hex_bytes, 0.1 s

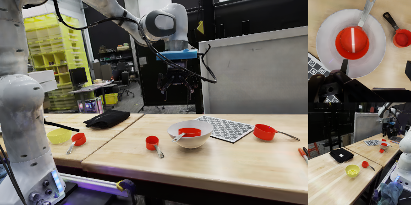R 68 177 742, -9 98 -15, -97 -6 22, 88. Camera 362, -3 23 97, 99 13 0

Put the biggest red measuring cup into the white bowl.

800800800800800800012
